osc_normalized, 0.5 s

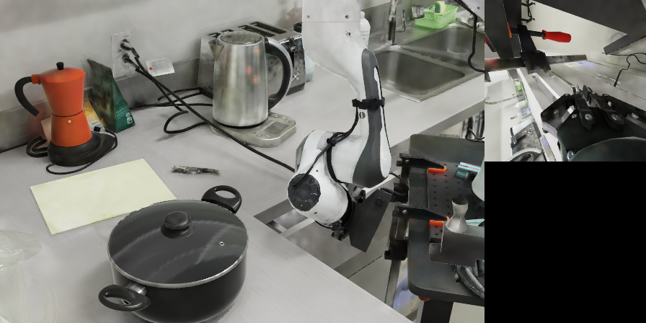R 285 -86 -70, -32 -72 -62, 32 53 -78, 16. Camera 276 1111 751, 21 -84 -50, -97 -24 0

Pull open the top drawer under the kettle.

[-0.006, 0.001, -0.003, -0.001, 0.005, 0.006, 0.36]
